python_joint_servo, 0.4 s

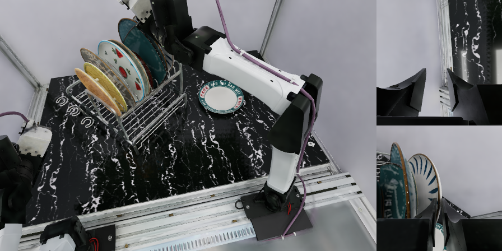R joints 40 105 110 -14 25 -31, 469 -29 389, 96 23 -15, 28 -77 58, 5. L joints 7 31 40 -43 -20 40, 186 412 200, 72 43 -54, -7 -74 -67, 36. Camera -120 2 716, 56 -11 -82, -20 -98 0
right.servo_j([0.694, 1.836, 1.914, -0.243, 0.442, -0.549])
right.gripper.move(0.005)
left.servo_j([0.127, 0.542, 0.690, -0.754, -0.341, 0.703])
left.gripper.move(0.036)

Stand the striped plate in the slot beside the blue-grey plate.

right.servo_j([0.717, 1.740, 1.763, -0.098, 0.467, -0.547])
right.gripper.move(0.000)
